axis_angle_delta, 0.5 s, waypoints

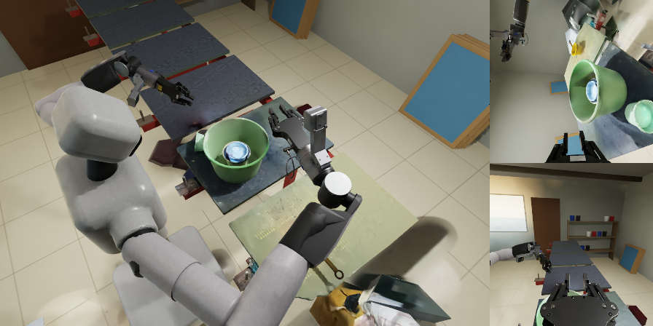R 450 -129 462, 14 99 7, 99 -14 0, 24. L 360 262 257, 54 -77 -33, -29 20 -94, 22. Camera 64 -540 992, 33 49 -81, 83 -56 1

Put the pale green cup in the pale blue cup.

right position: 0.0 0.0 0.0; rotation: 0.84 -0.34 0.42 0.1; gripper: 2.4
left position: 0.9 1.4 -8.8; rotation: 0.02 0.08 1.00 2.3; gripper: 2.2
